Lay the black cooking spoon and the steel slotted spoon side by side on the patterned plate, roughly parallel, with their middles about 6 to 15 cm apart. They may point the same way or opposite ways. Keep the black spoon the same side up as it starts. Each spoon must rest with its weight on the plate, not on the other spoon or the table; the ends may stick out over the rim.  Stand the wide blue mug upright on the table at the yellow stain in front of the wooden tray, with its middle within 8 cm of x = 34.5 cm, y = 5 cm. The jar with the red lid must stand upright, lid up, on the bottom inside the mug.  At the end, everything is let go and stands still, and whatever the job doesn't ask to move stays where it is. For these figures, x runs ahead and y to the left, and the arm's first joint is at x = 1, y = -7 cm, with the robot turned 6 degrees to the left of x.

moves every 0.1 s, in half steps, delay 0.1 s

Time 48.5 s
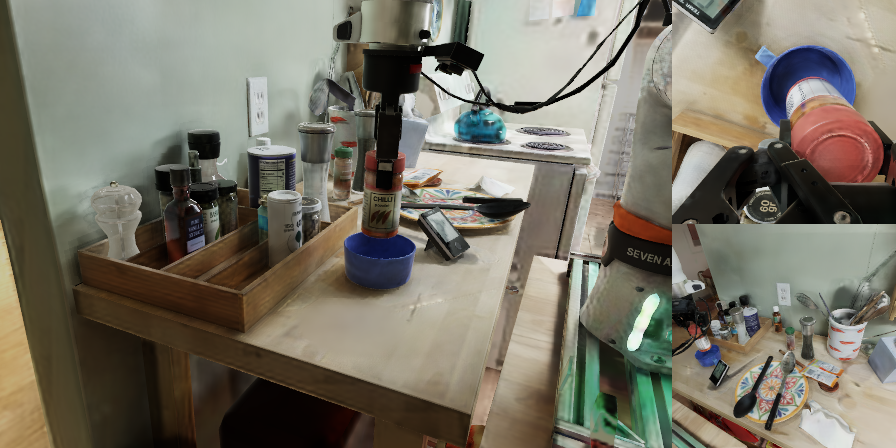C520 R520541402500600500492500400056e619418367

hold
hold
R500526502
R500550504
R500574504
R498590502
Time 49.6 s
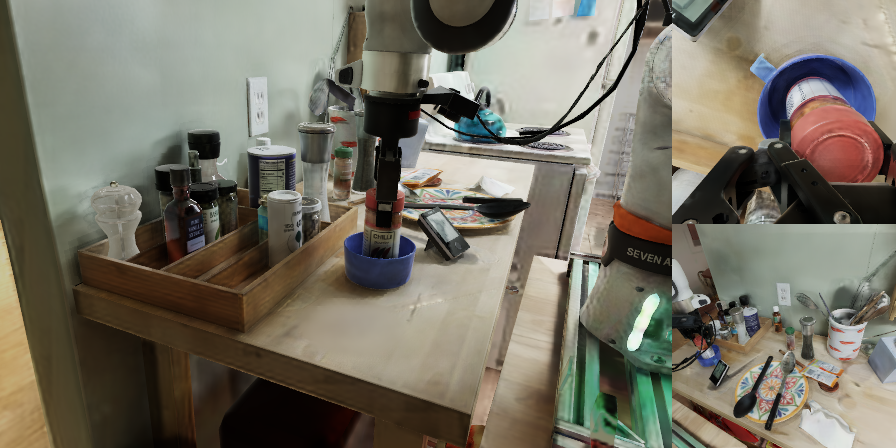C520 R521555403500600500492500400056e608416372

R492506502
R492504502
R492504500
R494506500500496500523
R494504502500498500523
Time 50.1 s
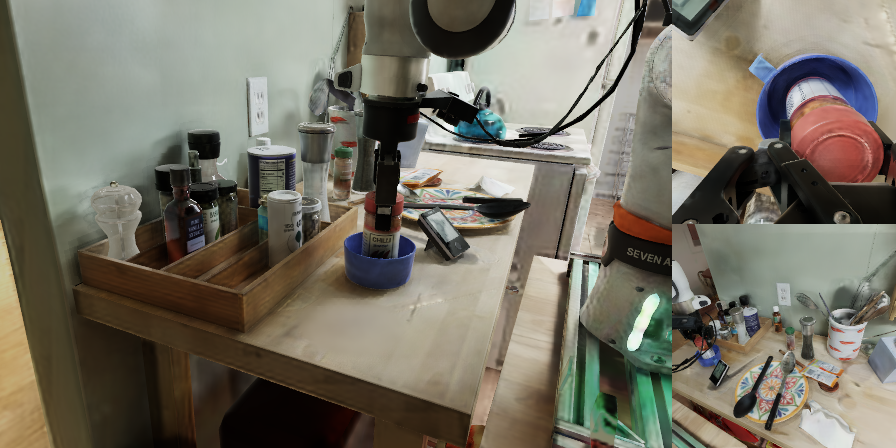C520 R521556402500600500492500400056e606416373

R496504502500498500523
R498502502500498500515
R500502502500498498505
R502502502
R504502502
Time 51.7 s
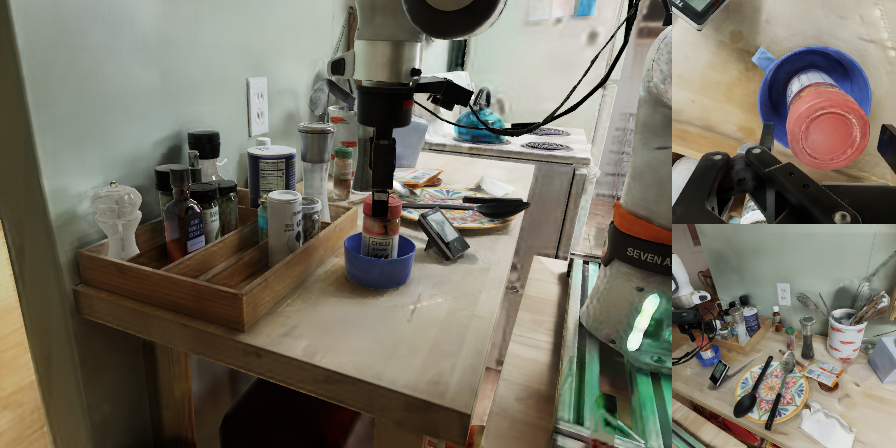C520 R519550403502600499493500400078e609416371

R508404500
R510422500
R510450500
R508472500
R508488500
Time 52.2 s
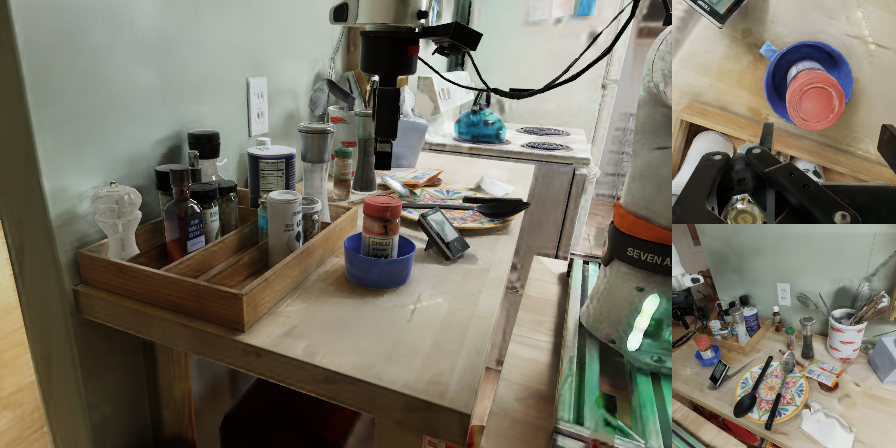C520 R519535403501600501493501400078e621418366

R506494500
R506496500
R506496500
R504496498
R502496498
R502496496
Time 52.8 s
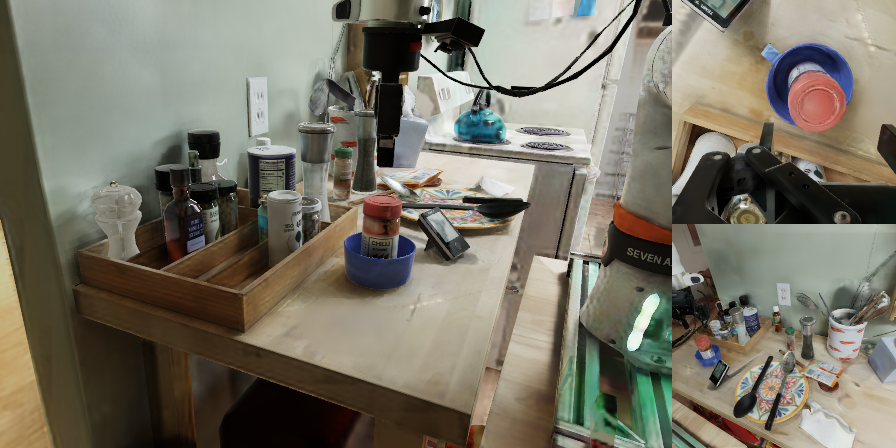C520 R520534403501600500493500400078e622419365

R500498494
R500500494
hold
hold
hold
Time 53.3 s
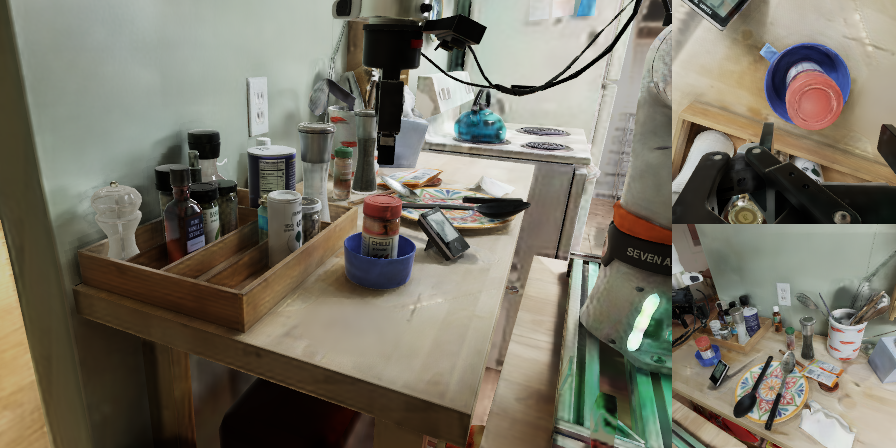C520 R520534403500600500493500400078e623419366

hold
hold
hold
hold
hold
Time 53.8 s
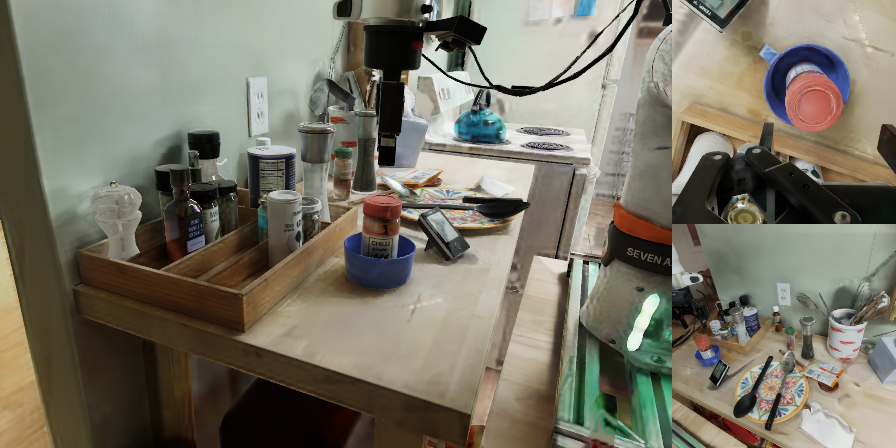C520 R520534403501600500493500400078e623419366

hold
hold
hold
hold
hold
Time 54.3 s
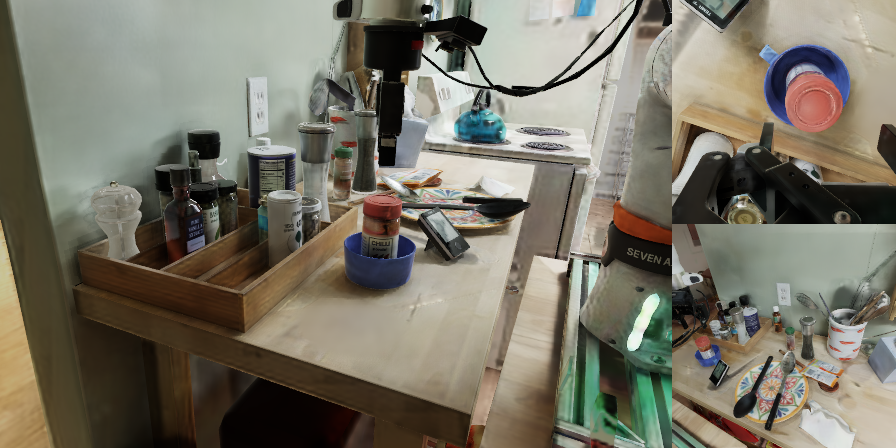C520 R520534403501600500493500400078e623419366

hold
hold
hold
hold
hold
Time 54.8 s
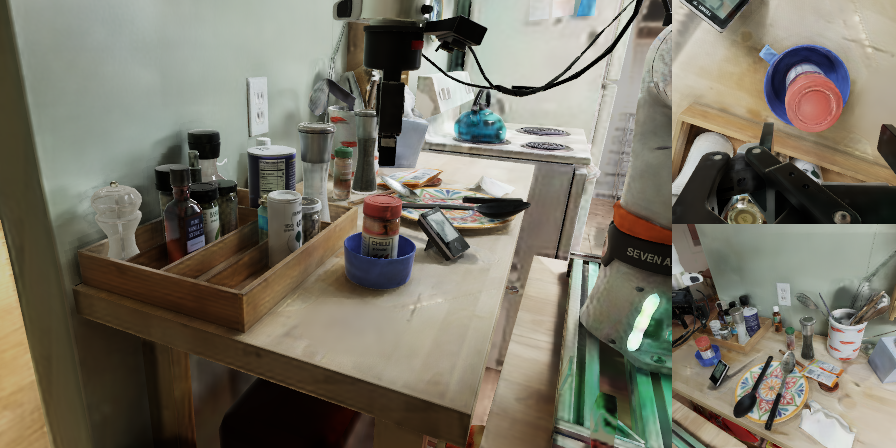C520 R520534403501600500493500400078e623419366

done
